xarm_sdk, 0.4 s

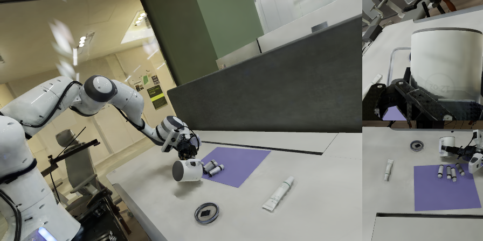R 478 -28 73, -57 -75 -35, -45 64 -63, 85. Camera 169 -671 429, 49 85 -19, 76 -53 -39
arm.set_servo_cartesian([477.5, -28.5, 73.3, -119.1, -44.2, 163.9])
arm.set_gripper_position(812)

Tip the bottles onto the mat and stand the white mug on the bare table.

arm.set_servo_cartesian([467.6, -33.4, 96.1, -117.6, -23.7, 158.1])
arm.set_gripper_position(425)
